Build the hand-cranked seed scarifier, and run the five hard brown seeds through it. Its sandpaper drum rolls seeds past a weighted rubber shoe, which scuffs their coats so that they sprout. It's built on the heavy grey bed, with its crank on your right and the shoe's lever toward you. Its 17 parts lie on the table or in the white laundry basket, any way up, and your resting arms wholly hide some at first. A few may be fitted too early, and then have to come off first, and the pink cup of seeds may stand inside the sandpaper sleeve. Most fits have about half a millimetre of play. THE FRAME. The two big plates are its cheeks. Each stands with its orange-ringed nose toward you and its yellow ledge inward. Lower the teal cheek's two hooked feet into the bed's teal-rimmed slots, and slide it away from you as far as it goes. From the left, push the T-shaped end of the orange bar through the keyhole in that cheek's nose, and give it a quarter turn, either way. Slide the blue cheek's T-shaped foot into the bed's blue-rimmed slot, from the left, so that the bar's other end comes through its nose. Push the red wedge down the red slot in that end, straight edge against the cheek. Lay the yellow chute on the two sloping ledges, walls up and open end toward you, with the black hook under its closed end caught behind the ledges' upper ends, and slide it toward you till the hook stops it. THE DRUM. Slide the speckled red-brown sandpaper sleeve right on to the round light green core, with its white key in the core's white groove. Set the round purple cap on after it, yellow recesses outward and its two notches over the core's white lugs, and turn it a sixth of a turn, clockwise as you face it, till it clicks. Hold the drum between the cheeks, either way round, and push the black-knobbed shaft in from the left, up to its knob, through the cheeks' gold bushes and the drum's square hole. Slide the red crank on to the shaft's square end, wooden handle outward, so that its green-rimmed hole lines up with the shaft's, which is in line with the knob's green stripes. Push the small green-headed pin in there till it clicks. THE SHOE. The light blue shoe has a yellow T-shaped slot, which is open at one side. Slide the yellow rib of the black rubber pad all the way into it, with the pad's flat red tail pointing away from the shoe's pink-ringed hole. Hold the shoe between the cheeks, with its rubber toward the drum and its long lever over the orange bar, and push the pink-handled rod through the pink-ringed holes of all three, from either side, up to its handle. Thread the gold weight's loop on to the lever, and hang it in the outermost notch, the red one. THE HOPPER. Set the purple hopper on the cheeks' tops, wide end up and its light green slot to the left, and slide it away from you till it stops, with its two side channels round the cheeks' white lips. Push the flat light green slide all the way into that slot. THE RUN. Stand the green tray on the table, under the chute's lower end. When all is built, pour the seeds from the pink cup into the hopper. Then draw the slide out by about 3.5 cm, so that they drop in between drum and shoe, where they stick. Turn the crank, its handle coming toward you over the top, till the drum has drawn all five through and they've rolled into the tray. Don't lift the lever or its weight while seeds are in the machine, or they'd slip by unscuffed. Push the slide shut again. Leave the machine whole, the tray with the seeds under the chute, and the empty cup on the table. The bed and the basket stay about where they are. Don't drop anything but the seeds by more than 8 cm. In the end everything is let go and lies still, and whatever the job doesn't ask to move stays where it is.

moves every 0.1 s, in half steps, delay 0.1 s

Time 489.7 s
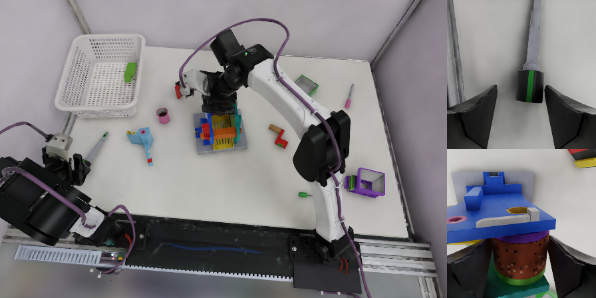C562 R494668380451585516484473595067 L390699340515559579598504479059

L525516500500502489500
L525516500500502489500
L523512500502502490500
L516506502501500493500
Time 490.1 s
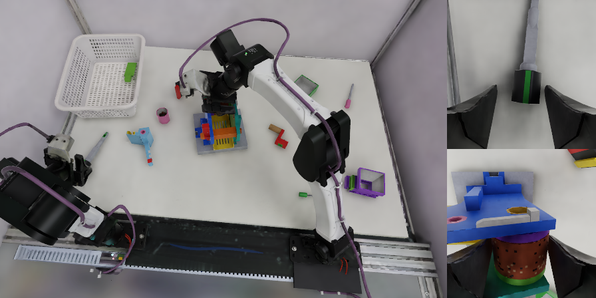C562 R494668380451585516484473595067 L392701339517559579598501479059

L507502501501500496460
L503500503501500499460
L501498501501500499460
L500500500500500500468
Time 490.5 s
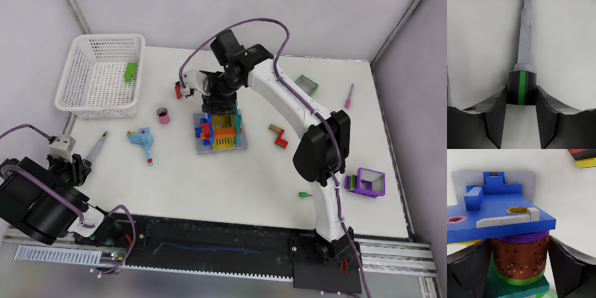C562 R494668380451585516484473595067 L393701340518558580598499479033

L500500500500500500468
L500500500500500500468
L500486500
L500474500
L500452500
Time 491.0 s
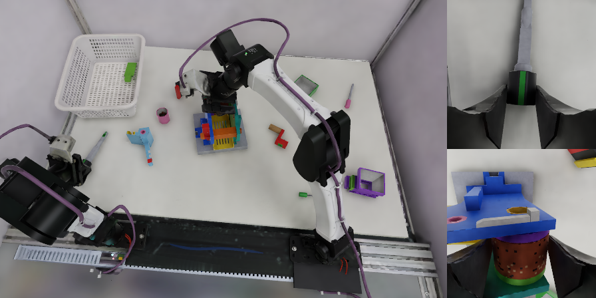C562 R494668380451585516484473595067 L393701339518558579598498479033

L499434501
L493428504
L494436503
L497458500
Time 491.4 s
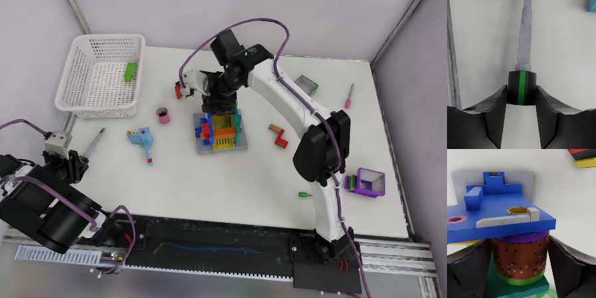C562 R494668380451585516484473595067 L393693340517557580598500479033

L501474499
L499480501
L494480503
L490480504
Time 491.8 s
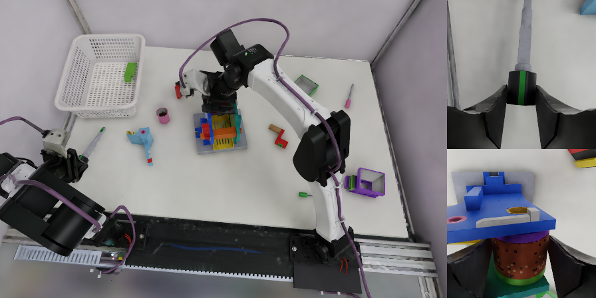C562 R494668380451585516484473595067 L394693339519558579598497479033

L489478506
L489480506503500506490
L493486504
L497496500
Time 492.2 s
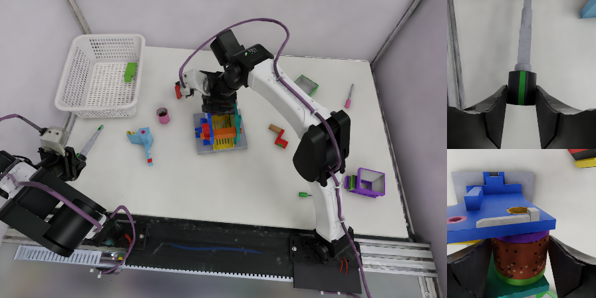C562 R494668380451585516484473595067 L393690340518558580598499479033

hold
hold
hold
hold
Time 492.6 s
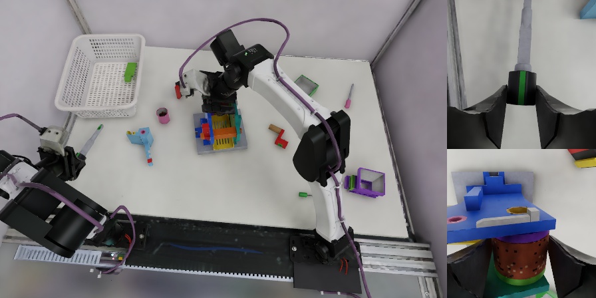C562 R494668380451585516484473595067 L393690340518558580598499479033

L507490496497510506490
L516480490496518510490
L528464480491530517490
L543458469487540521490
L557454458484548521490
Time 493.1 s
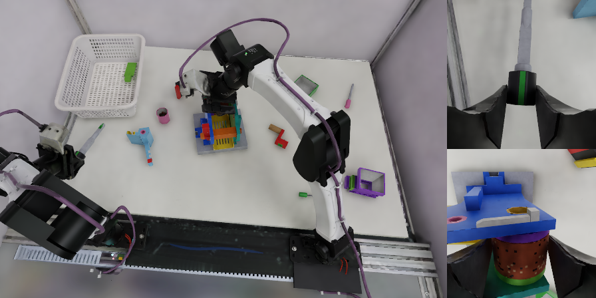C562 R494668380451585516484473595067 L395684339523559577595505469033

L567456448481552521490
L575456446480554517490
L581454446482558513490
L582446458483560506490
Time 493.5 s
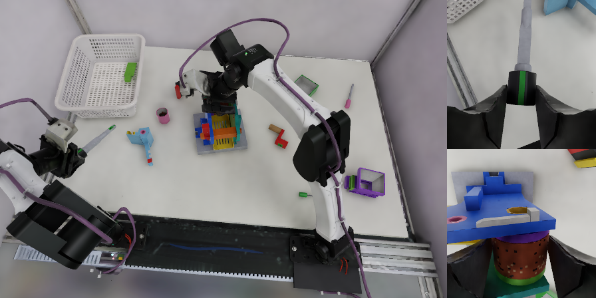C562 R494668380451585516484473595067 L403674335534565568583514446033

L579442470484560498490
L576442495483558489490
L573442515482556481490
L566456533480546477490
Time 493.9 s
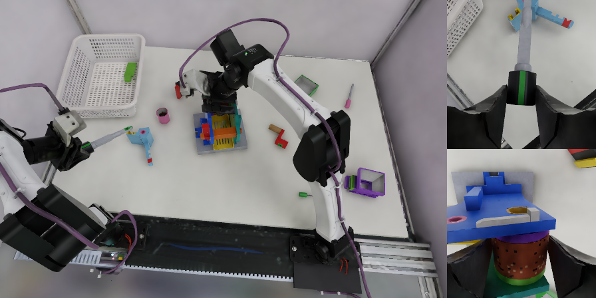C562 R494668380451585516484473595067 L412662337553566553563512423033

L560466544480536474490
L556474549482528473490
L557480556480522472490
L559486560480518472490
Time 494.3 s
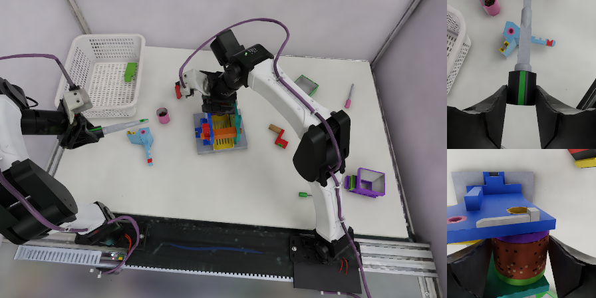C562 R494668380451585516484473595067 L419657347568564536546502411033

L563492561478516472490
L551494543482510476490
L553500540480508477490
L559504540479508479490
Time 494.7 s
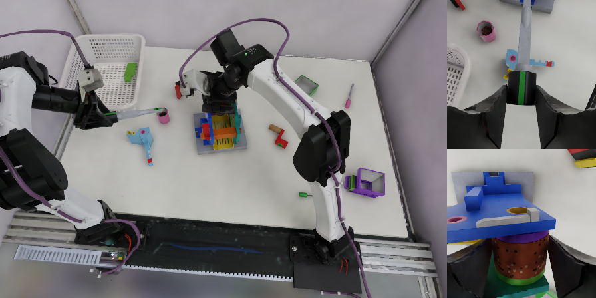C562 R494668380451585516484473595067 L427656356577559525536492407033

L569506550479512479490
L558508542482510481490
L556516537483508483490
L558520536483508486490
